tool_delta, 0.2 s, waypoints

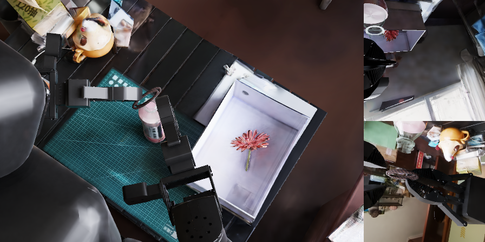R -37 869 366, -26 9 96, -15 -99 5, 27. L -97 875 391, 99 14 6, 15 -93 -33, 8. Camera 1139, 0 94 35, 100 0 0

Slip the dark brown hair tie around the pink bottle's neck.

R494488510494490511498 L506493503493500482492
